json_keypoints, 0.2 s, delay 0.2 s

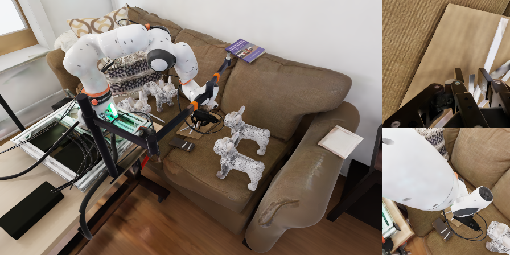R 400 -344 48, -18 17 -97, -37 90 23, 25. Camera -531 -898 1138, 59 38 -71, 55 -84 0
{"arm": {"points": [422.0, -364.5, 164.5, 408.3, -363.6, 43.2, 391.8, -323.5, 53.6]}}

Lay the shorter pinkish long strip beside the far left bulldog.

{"arm": {"points": [420.7, -363.0, 166.1, 406.7, -361.4, 44.9, 390.4, -321.9, 55.3]}}
